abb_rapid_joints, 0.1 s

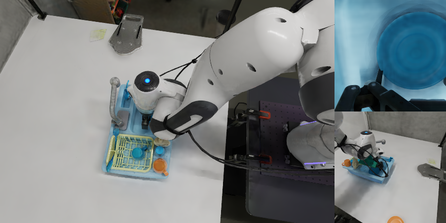R joints -3 49 -1 -106 3 161 -8, 639 -46 53, 9 1 -100, -5 100 0, 86. Camera 513 174 829, 5 -31 -95, -99 -15 0
MoveAbsJ [-3.3,49.5,-1.3,-106.4,2.6,160.6,-8.0], vmax, fine, tool0;
g_MoveTo 86.5;

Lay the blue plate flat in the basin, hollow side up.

MoveAbsJ [-3.1,49.3,-1.4,-106.4,2.6,160.6,-7.8], vmax, fine, tool0;
g_MoveTo 46.5;
